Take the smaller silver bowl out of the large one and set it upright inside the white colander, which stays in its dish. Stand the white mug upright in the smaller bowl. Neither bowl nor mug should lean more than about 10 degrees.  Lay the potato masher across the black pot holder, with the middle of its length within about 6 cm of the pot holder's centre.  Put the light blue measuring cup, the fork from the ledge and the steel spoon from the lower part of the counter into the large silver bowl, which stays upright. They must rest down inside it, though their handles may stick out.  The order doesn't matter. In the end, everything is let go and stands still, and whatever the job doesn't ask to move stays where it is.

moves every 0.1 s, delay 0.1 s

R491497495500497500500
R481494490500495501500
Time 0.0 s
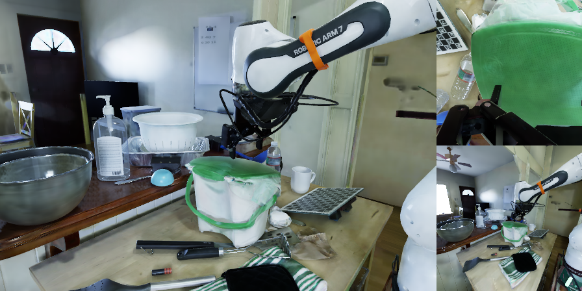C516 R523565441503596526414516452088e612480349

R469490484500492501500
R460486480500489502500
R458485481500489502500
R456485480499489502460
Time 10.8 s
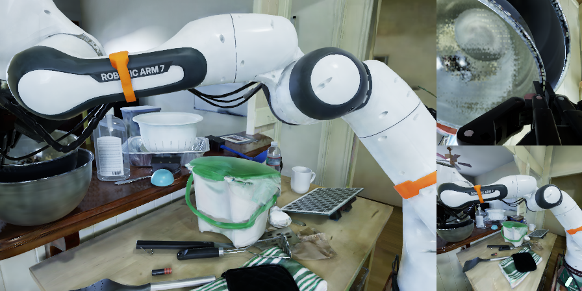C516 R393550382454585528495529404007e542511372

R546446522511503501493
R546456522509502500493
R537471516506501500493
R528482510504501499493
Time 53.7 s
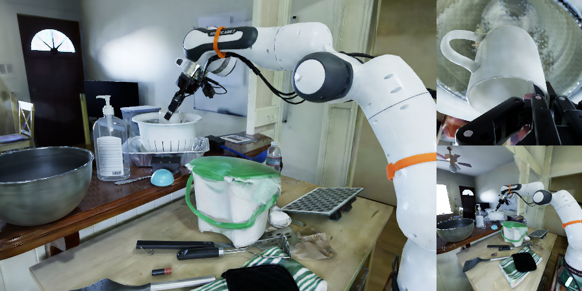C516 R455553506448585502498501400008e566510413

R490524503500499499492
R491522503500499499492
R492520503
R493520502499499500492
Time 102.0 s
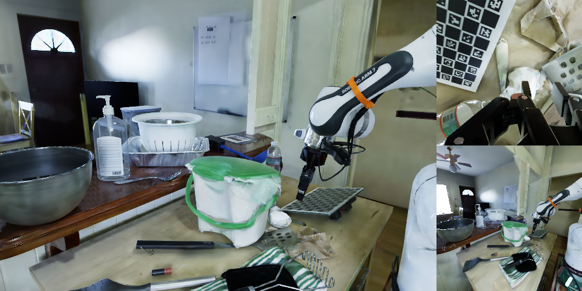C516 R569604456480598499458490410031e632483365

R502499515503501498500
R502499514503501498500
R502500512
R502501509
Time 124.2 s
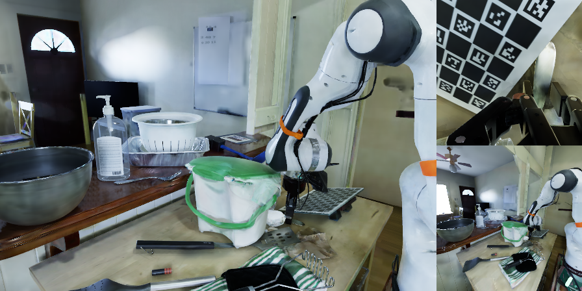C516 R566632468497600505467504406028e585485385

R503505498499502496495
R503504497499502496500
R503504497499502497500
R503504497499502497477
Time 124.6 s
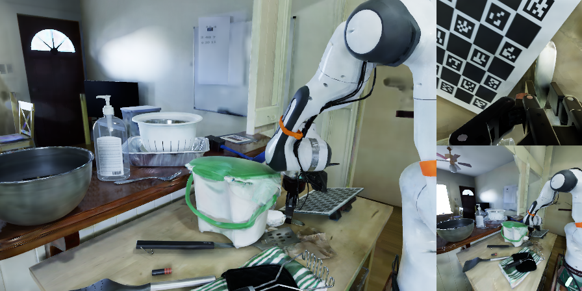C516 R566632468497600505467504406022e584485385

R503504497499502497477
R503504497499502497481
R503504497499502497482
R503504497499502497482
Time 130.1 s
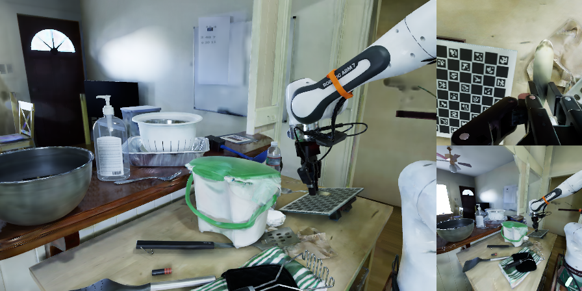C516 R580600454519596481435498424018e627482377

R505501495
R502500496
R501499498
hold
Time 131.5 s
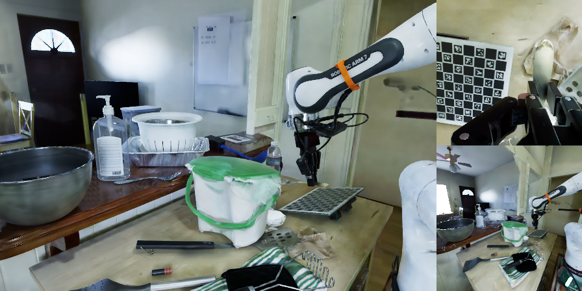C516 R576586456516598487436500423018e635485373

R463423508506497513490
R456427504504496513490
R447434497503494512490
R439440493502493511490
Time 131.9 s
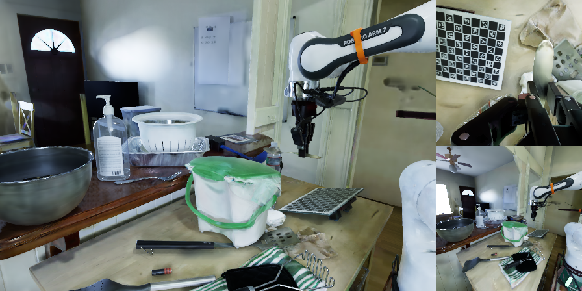C516 R566564458504600496439499421018e641487371

R439453491501493509490
R441464490501493507490
R446472490500494506490
R458481493499495504490
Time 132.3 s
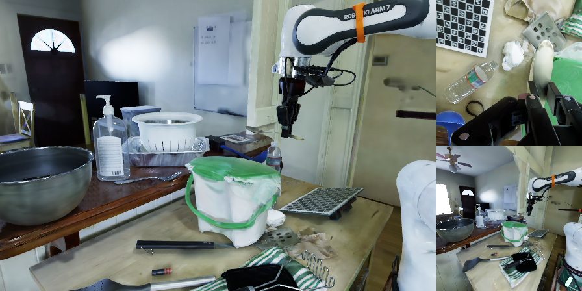C516 R551552455496600500445498416018e640486372

R457483493499495504490
R454484492499495504490
R448483491499494504490
R453486493500495504490
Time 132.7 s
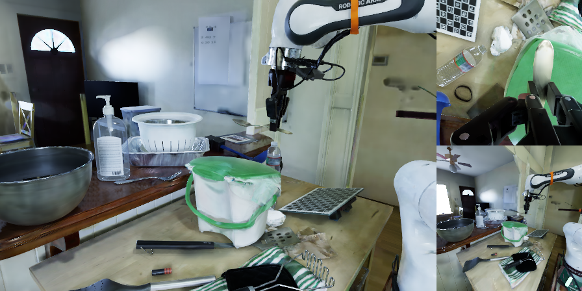C516 R541547452493600500450496414018e637485373

R450487493500495504490
R448488493500495504490
R443487491500494505490
R450490494500495504490
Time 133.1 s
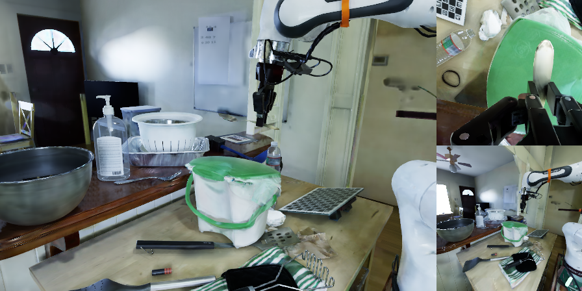C516 R530543448490600501454496411018e632484375

R448491493500495504490
R447491493501494504490
R442491491501493504490
R450492492500494504490
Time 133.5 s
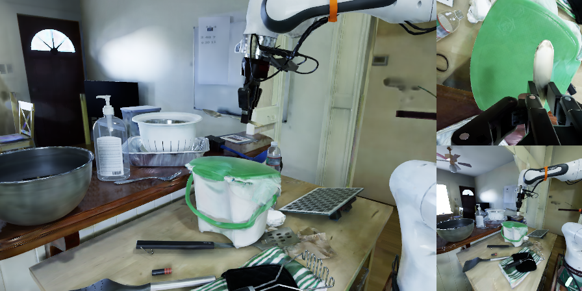C516 R519540445487599501458496409018e627482376

R448493492500494504490
R446494492500493504490
R442493490501492504490
R449495493501492503490
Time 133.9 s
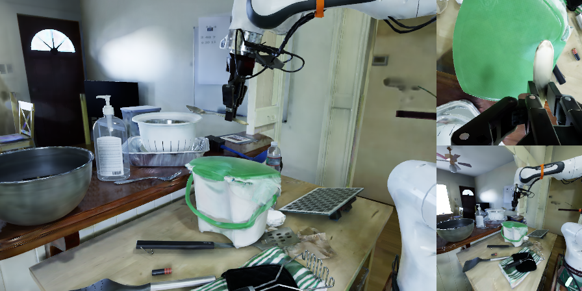C516 R508538441484599501462495408018e620481377

R447496492501492503490
R445496492501492504490
R440496490501491504490
R448496493501492504490
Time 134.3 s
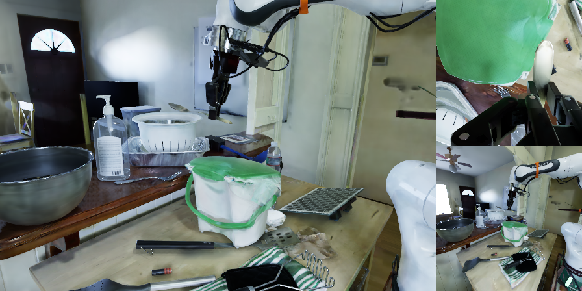C516 R496537437482598501467495406018e612480377

R446498492501492504490
R444498492501492504490
R440498490501491504490
R448499493502492503490
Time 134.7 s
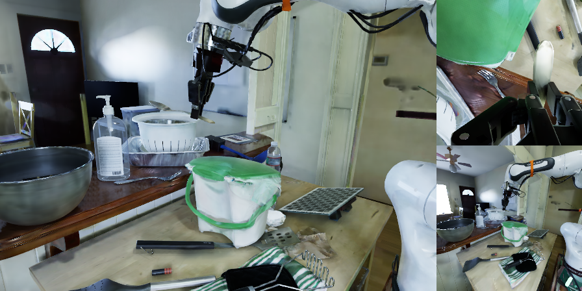C516 R485536433479598501472495404018e604480376

R446500493502492503490
R444501492502492504490
R439500490502491505490
R447501492502492504490
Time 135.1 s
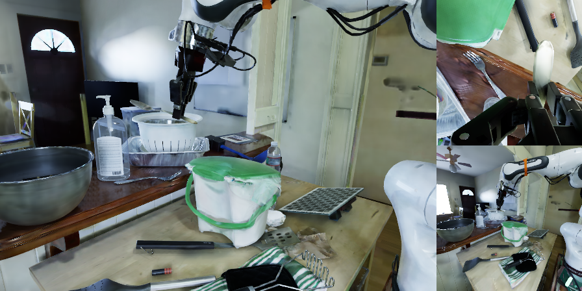C516 R473536430477597501477495403018e595480374

R445502492502492504490
R443503491502492504490
R439503489502491504490
R446503492502492504490
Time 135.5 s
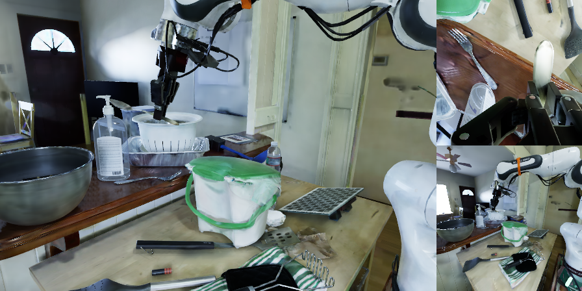C516 R462536426475597500482495402018e586482372

R444505491503492504490
R442507490503491504490
R438507487503491504490
R446507490502492504490e457519500
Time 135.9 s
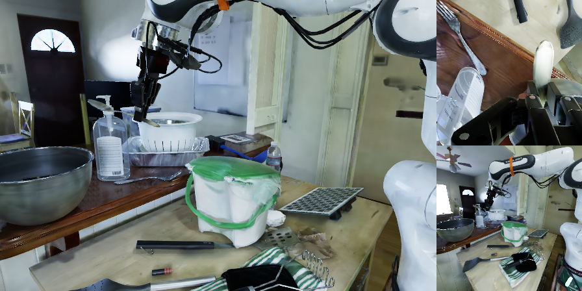C516 R450537422473596500487496401018e576485371

R445510491503492504490e456522501
R443512492502491504490
R440513491502491504490
R447512493501492504490
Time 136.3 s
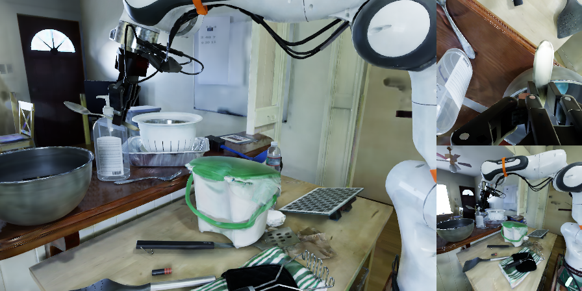C516 R439538418471596500493498400018e568489370

R446516491501492504490
R445519490501491504490
R442522488501490504490
R449520491501491503490
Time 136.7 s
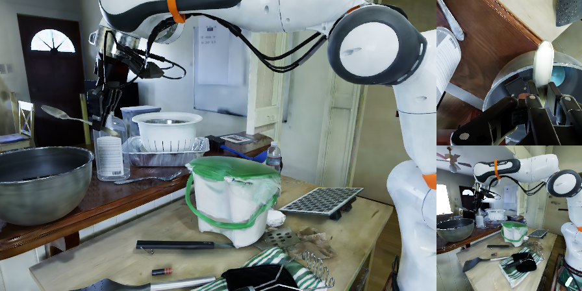C516 R427541414469595499497498400018e559494370

R450525491502491503490
R451530490501491503490
R449534488501491503490
R456530490500492503490
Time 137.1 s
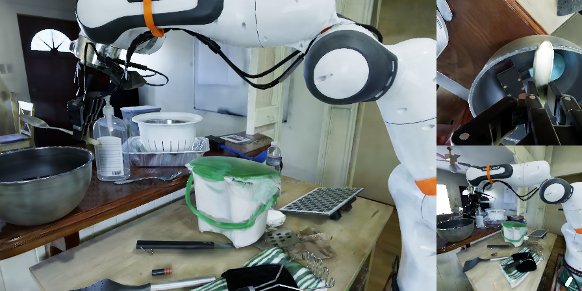C516 R418548411468595499502499400018e551501371

R460536492500492503490
R464541493500492503490
R465546493500492503490
R471537495500493503490
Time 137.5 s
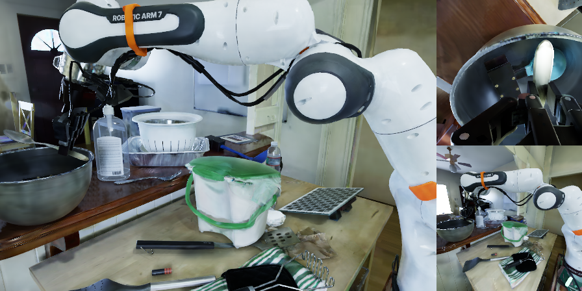C516 R411557409469595498506500400018e545508371

R476541496499494501490
R480544497499495500490
R482537498499496500490
R483537498499496500490e485523510
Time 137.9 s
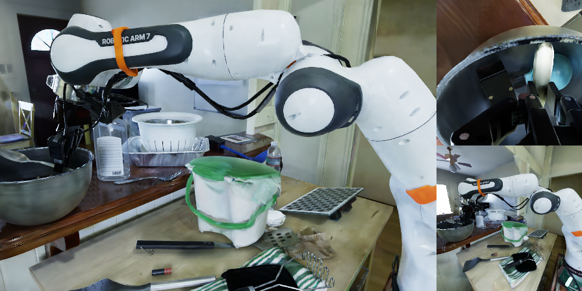C516 R408567408472596497508499400018e541512372

R484536498498496500490e486523510
R486534500499496500490
R488532503500497499490
R488528502501497499490
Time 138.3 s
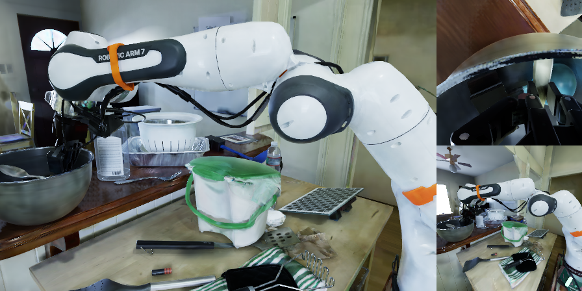C516 R408575408474596494508496400018e539515373

R488524501501497500490
R489518500501497500490
R490514500501497501490
R490511500500497501514
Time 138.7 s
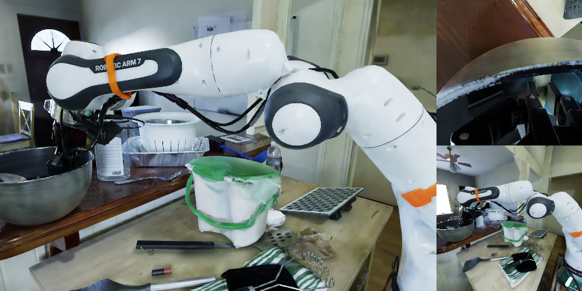C516 R407578408475597495509497400018e538517374

R491511501500497501512
R491511501500497501512
R492511500
R492511500
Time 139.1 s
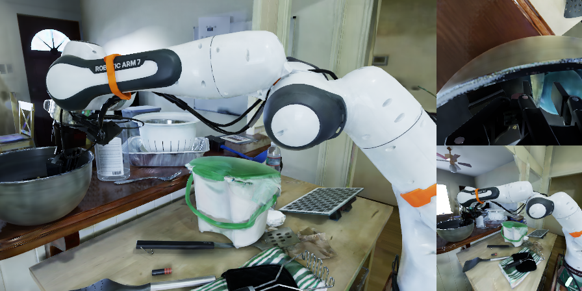C516 R406579408475597494509496400030e537518374

R494508499
R495504500
R497500499
R499497499
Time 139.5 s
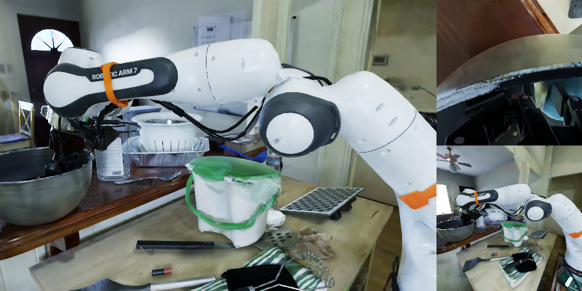C516 R404582408475597495511497401030e536521375

R500497499
R501498498
R503494499
R504490499500500501500
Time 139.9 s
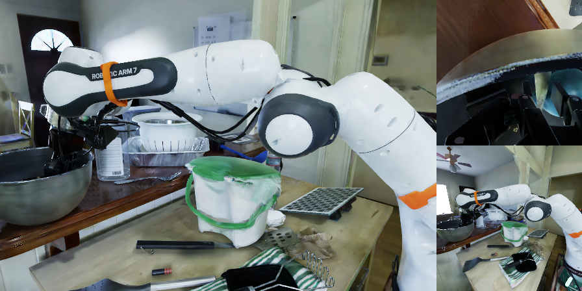C516 R404581408474596494511497401030e536521375

R506482500
R508474500500500502500
R512462502
R516454503501500502500
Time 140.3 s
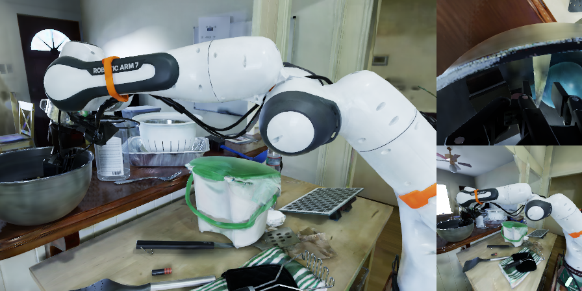C516 R403575408471596495512498401030e537519375

R523450507502499501500
R529449511503498500500
R532459513503498498500
R533470514504498497500
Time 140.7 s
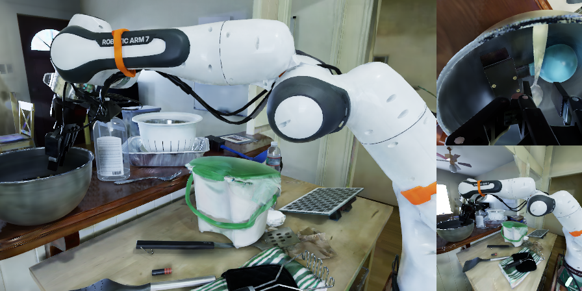C516 R406560411467594495513500401030e540514375

R527486510503499496500
R522497506503500496500
R518504503502500496500
R516506502502500496500
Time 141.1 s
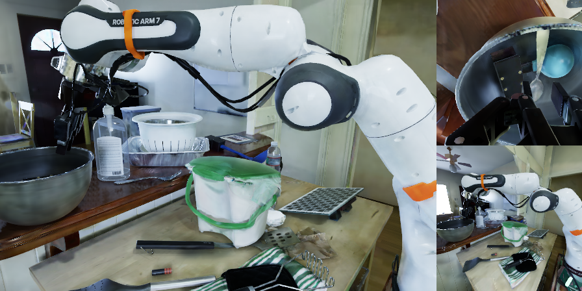C516 R409555413467594496515501401030e543510375

R514505501502500496500
R514503501502500497500
R513503500501501497500
R511504499
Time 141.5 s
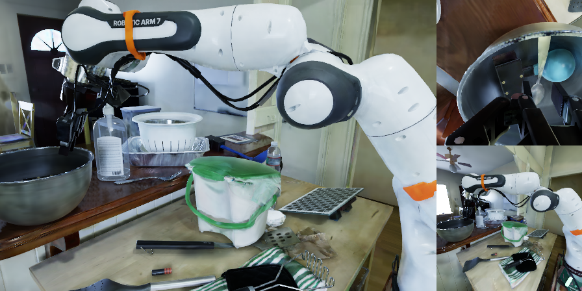C516 R411555413469595497515502401030e544509375

R507505500
R504506501
R501505501
R499503501
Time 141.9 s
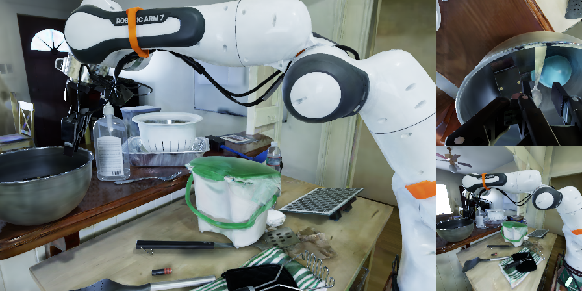C516 R414556413471596497515502401030e545507374

R497500501
R496498500
R496498500
R496498501
R496498501
R496498501
R497498501
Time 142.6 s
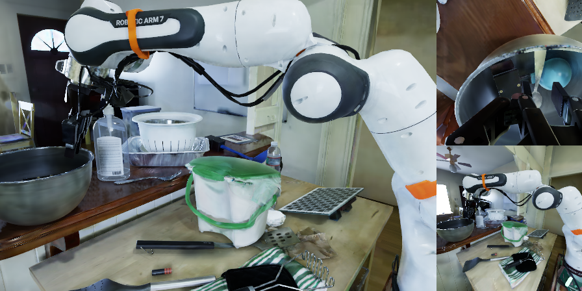C516 R414556413471596497514502401030e545507374

R497499501
R497500501
R498501501
R498502501
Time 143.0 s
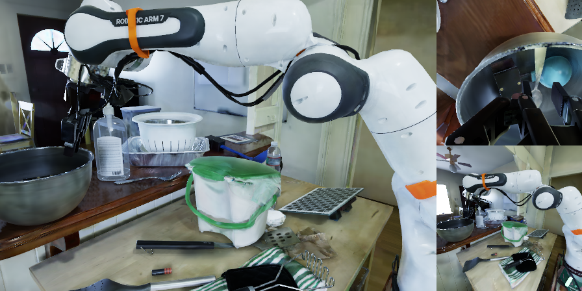C516 R413555413470595497514502401030e545507374

R498502501
R498502501
R506500508502498500500
R513498515503497500500
R524496525504496500500
R534495529505494499500
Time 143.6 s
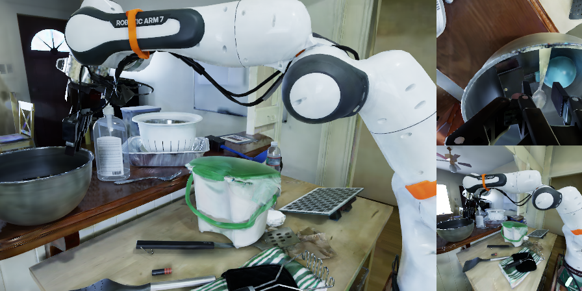C516 R414555417470595500514505401030e546506374

R539495528504493499500
R544495527504492499500
R547496526503491499500
R549497526504490499500
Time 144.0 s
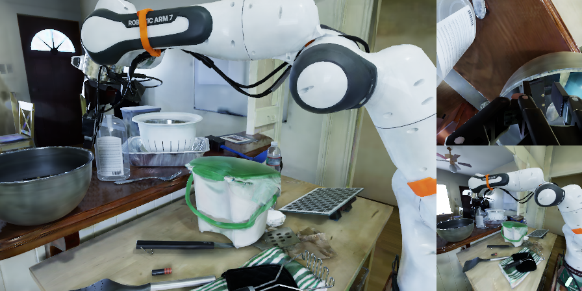C516 R422553428471595506517511402030e550502375

R541499516502492499500
R541502516502492499500
R541504517503491499500
R544506523504490499500
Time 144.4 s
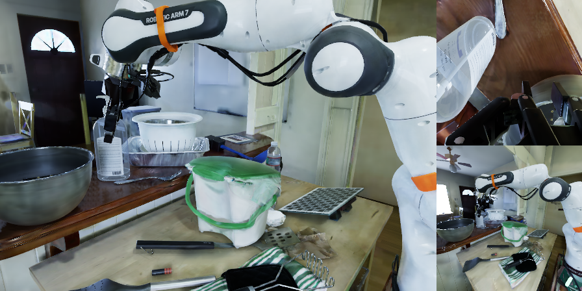C516 R431552436471595509522515404030e556497375

R538505516503492499500
R539507517502492499500
R539509518503492499500
R542512523504491500500
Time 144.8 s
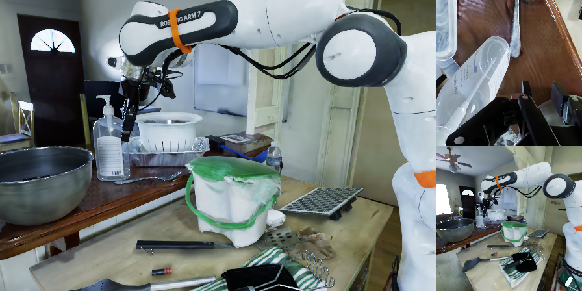C516 R439554445472595512527519406030e561494376

R535510516503492500500
R534516516503492500500
R532520516503491500500
R529521514503492500500
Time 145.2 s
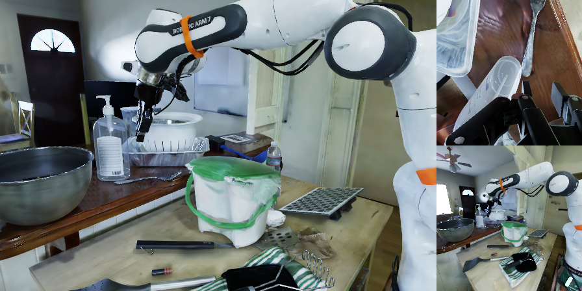C516 R446557453472595515531524408030e565491377

R524526512502493499500
R519526508501494499500
R514525504500494500500e510496506
R510522502500495500500e508497506
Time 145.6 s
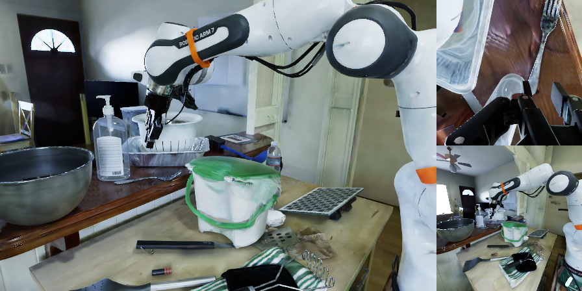C516 R450564458472595517534526410030e566491378

R507520500500495500500
R505517499500496500500
R503515497500496500500
R502514496500496500500
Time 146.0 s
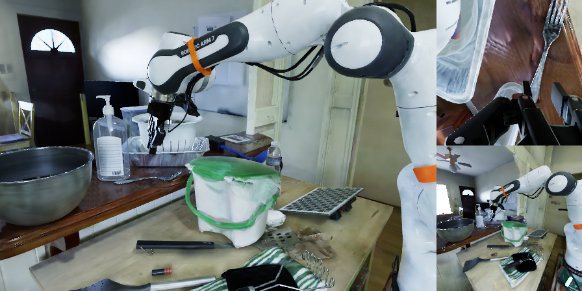C516 R451568460472595517535526410030e566491379

R502514496500496500500
R502514497500496500500
R503513497499496501500
R503510497499497501500
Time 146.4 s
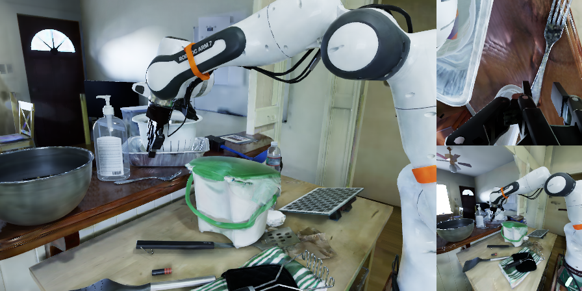C516 R450571460472595517535527410030e565492380

R504507496499497501500
R504505495499497501500
R504504494499497501500
R504504493498497501500
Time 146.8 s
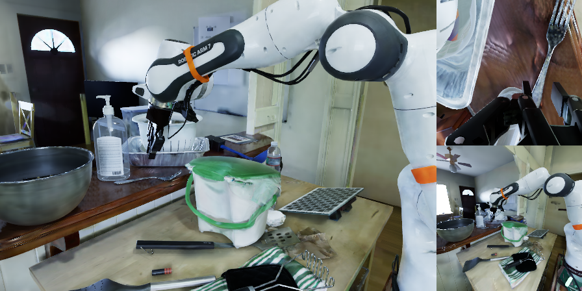C516 R450572461472594518535527410030e564493380

R504503494498497501500
R504501494
R504498495
R503497496
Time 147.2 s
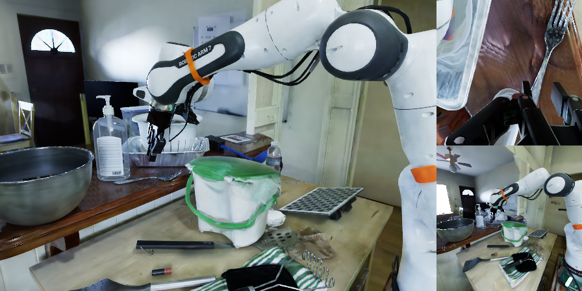C516 R451574460472595516537526411030e565492380

R502497497
R500499498
hold
hold
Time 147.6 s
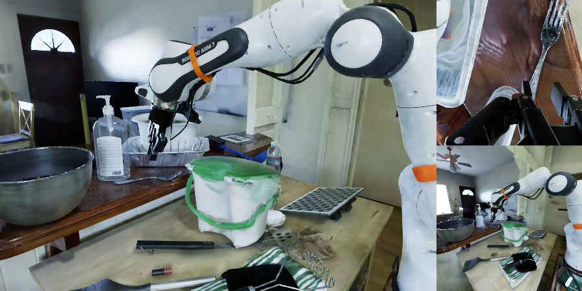C516 R451572459471594515538526411030e566491380

R499502501
R499501502
R499501502
R499500502
R499500502
R499500502
R499500502
R499500502
R499500502
R499500501
R498500501
R498500501
R498503501499502499500
R497507501498503498500
R495512501495505498500
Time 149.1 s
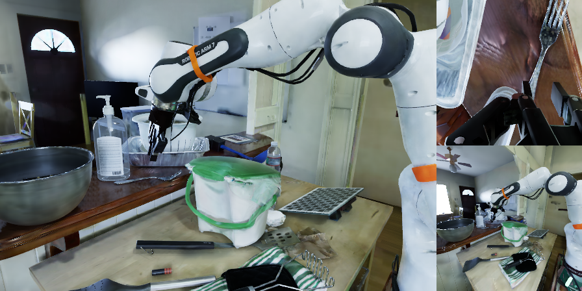C516 R451573459471595515537525411030e565492380

R494517501493508497500
R493522501491509496500
R492525501491510495500
R492525501491509496500
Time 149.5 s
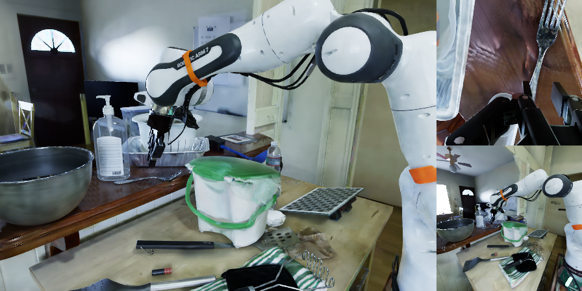C516 R450579459473596510532519407030e562495382

R491524500492508496500
R492521500494506497500
R492518499495505497500
R493514498496504498500
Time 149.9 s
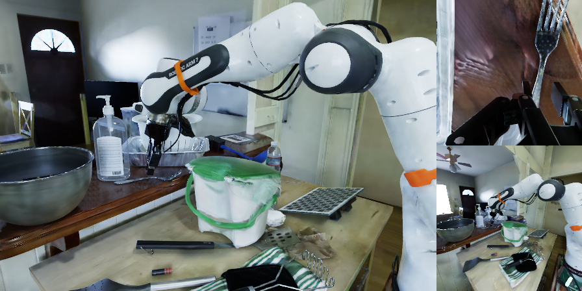C516 R448587460476597507528514405030e557499384

R494512497497503498500
R495509497497503498500
R496507498498503499500
R496505498498502499500
